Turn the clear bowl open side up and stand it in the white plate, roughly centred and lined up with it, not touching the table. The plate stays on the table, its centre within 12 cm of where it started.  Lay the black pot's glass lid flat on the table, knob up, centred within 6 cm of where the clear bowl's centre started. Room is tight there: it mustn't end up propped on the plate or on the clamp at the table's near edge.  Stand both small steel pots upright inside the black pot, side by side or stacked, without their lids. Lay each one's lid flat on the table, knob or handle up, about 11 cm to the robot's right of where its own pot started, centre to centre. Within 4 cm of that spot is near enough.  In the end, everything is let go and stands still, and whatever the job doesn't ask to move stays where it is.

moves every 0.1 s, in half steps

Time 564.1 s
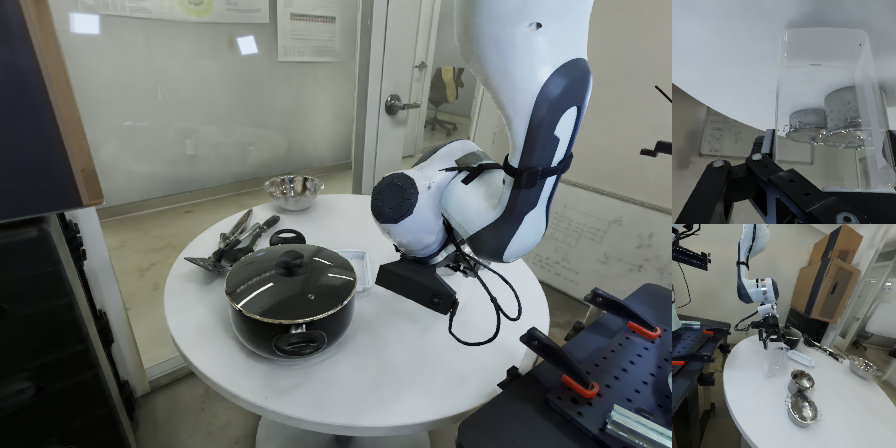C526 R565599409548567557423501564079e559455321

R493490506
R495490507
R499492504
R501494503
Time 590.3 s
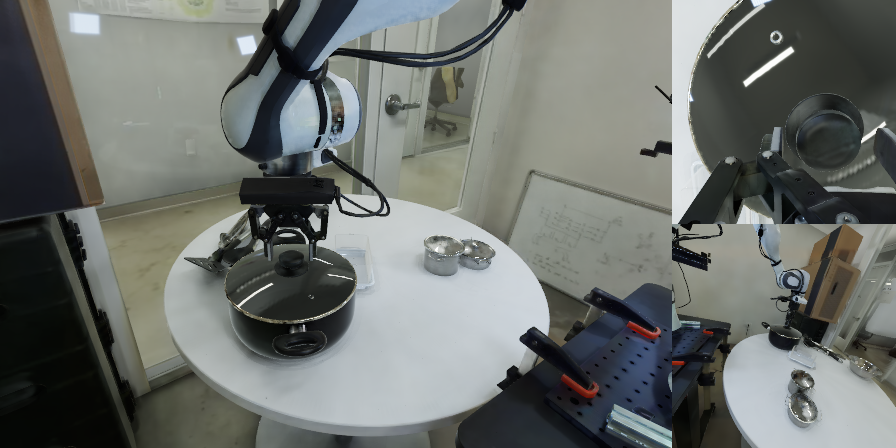C526 R485588394500600498400500500069e557459324

R500506506
R501506503503500499460
R503504499503500499460
R501502498500500500460
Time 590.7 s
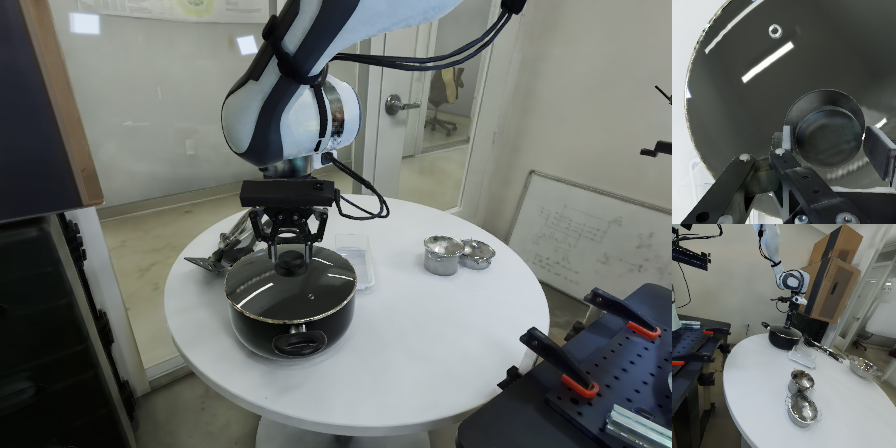C526 R485588395500600500400500500056e556460324

R501500498500500500460
R501498498500502500460
R501498498500502500460
R501498498500502500460
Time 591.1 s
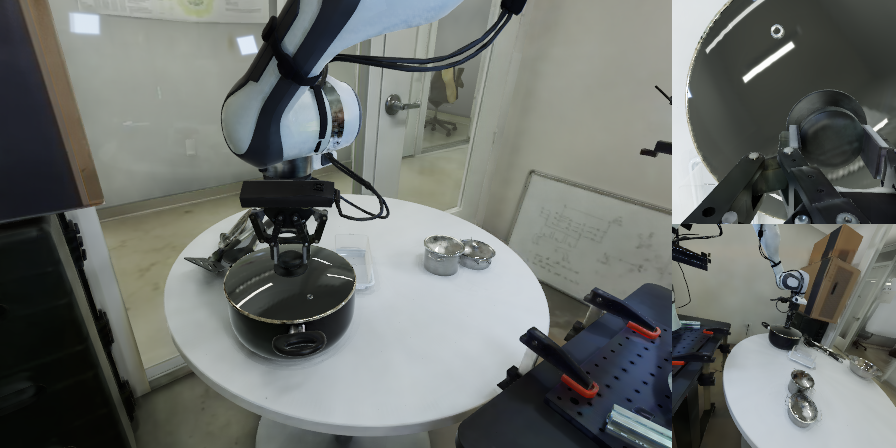C526 R485589395500600500400500500047e556460324

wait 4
R503476497
R505452498
R540430496
R574410496500498500490
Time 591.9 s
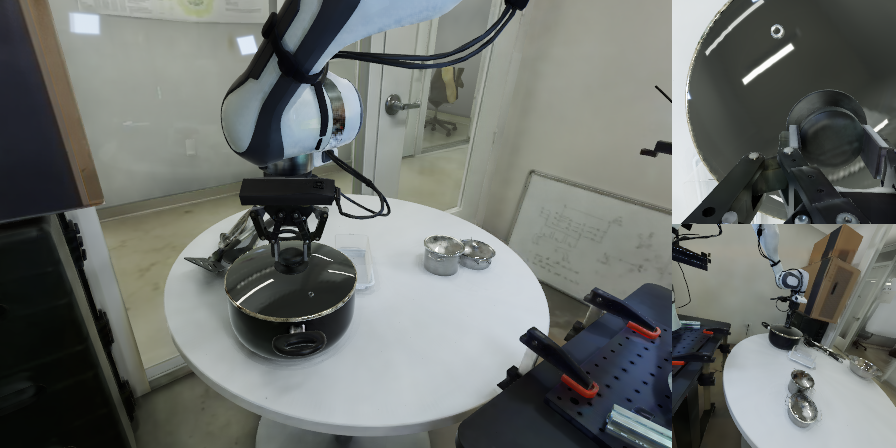C526 R487586395501600502400501501047e557458322

R603420494
R617436491495494502490
R620456488495492502490
R592468488495492502490
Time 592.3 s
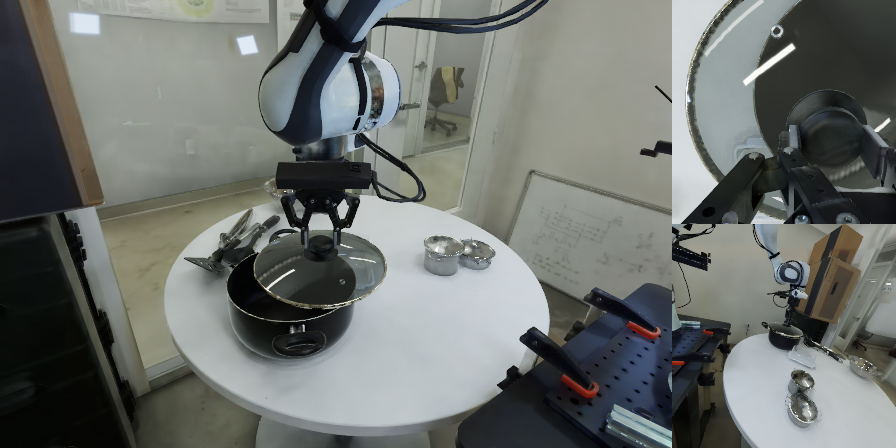C526 R499581396502600502400501503047e564450321

R589472486495490502490e573432521
R586472488497490503490e575434522
R593470490499490504490
R574468492496490505490
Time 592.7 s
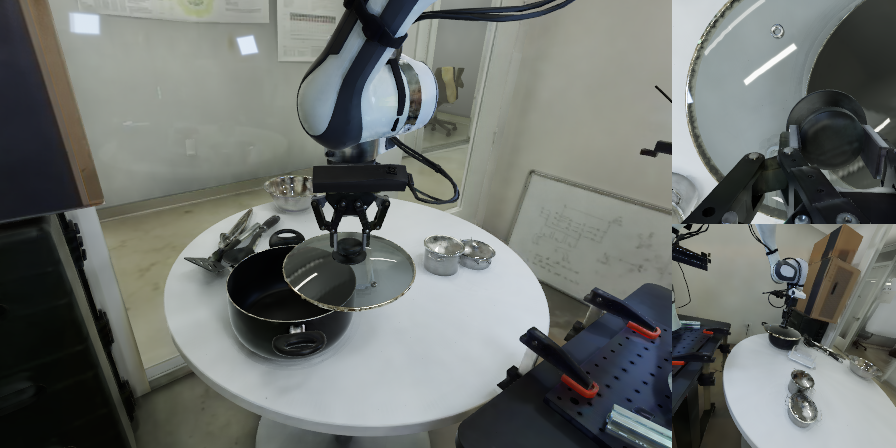C526 R514582395503600502400503502047e570444322

R578468491495490507490
R580468492495490507490
R590470493498490506490
R572470491498490506490
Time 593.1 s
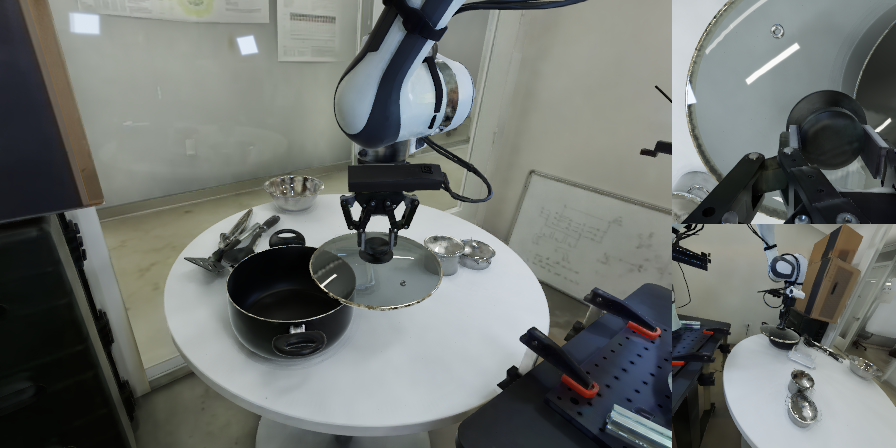C526 R526581396503600501400503501047e576439324

R573472489497490507490
R573472487495490507490
R583474489495488507490
R566474491495490507490
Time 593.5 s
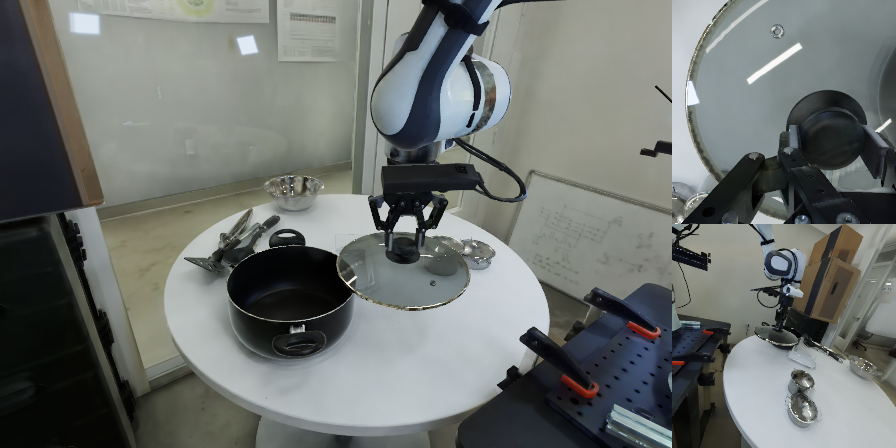C526 R537581396504600501400504500047e582436325

R566476491496490509490
R568476489496490509490
R578478491496488509490
R560480488496490509490
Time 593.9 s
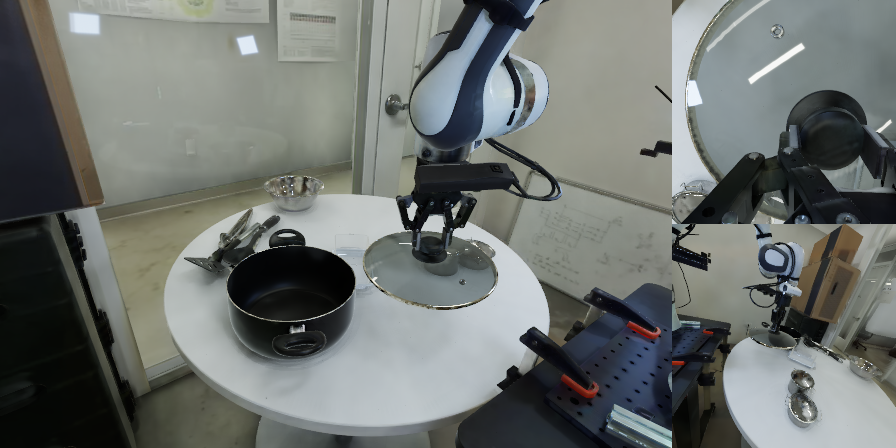C526 R549581396505600502400505499047e589432327

R560484488496490511490
R562488489496490511490
R572492491496490509490
R553492490496490509490
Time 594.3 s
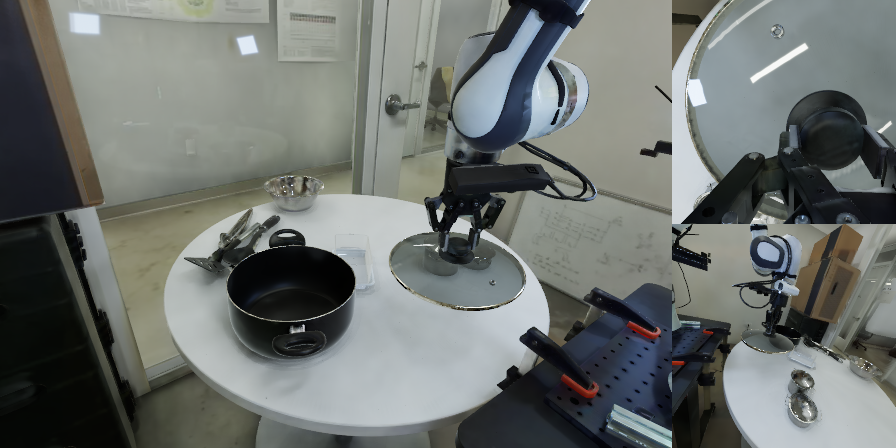C526 R562581396505600502400505497047e597429330

R545510489496492511490
R537528488496494511490
R544546495496492509490
R538538508500492504490
